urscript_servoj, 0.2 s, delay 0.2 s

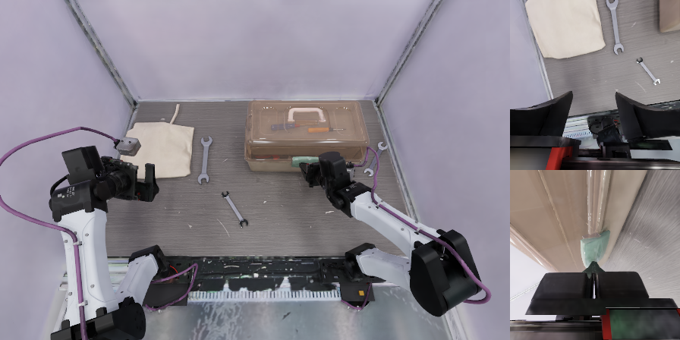R joints 24 67 33 -3 13 101, 324 -167 128, 79 11 -60, -60 -6 -80, 0. L joints 19 51 60 -62 18 23, 208 335 218, 65 -12 -75, -18 -98 0, 90. Camera -112 -5 864, 49 1 -87, 0 -100 -1
servoj([0.4106, 1.1702, 0.5677, -0.0582, 0.2240, 1.7604]) # right
rq_move(255) # right
servoj([0.3271, 0.8819, 1.0515, -1.0777, 0.3191, 0.3974]) # left
rq_move(1) # left

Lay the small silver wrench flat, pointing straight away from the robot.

servoj([0.5899, 0.9438, 0.5004, -0.1886, 0.3811, 1.7765]) # right
rq_move(2) # left
